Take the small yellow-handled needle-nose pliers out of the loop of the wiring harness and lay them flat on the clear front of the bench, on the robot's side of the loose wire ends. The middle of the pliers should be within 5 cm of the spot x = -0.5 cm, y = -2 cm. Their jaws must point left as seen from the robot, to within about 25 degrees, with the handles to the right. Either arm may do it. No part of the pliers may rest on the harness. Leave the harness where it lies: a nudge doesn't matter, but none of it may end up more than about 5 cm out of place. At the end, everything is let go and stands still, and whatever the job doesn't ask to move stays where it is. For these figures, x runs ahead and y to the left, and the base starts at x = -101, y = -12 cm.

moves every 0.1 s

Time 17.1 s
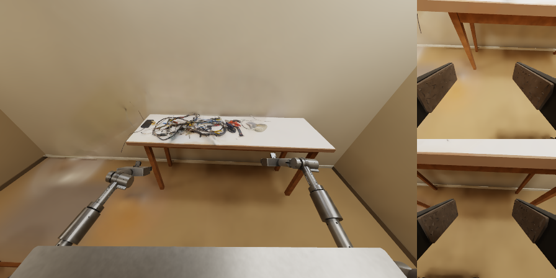C537 R600672413500571570600499500078e606628269 L392677401501568573600499499078e386630254 E500537

R495498491497495498500 L500495498 B500500499
R487491486494490496500 L500487499
R482487478491485495500 L500481497
R479486473489482494500 L500478495
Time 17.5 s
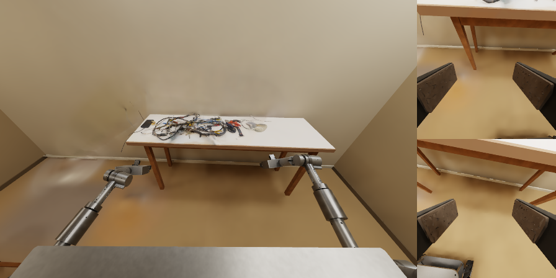C537 R595671404494580560598494517078e610627269 L393671399501568573600499499078e386630253 E500537

R479484471489482494500 L500477495
R478482471489481493500 L500477495
R478481472489481493500 L501476495
R478481472488481494500 L501476495
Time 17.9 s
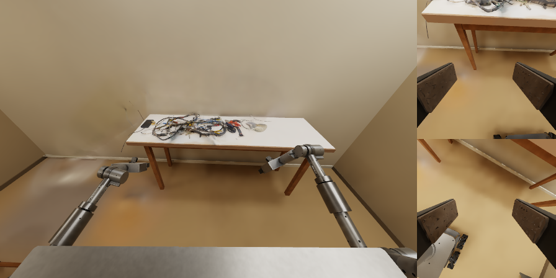C537 R586666389489591540589491545078e615625275 L393662396501568573600499499078e385629251 E500537

R479480472488481494500 L500476495
R480480472489481493500 L500477495
R479478474489481493500 L500476495
R478477474488481494500 L500477495
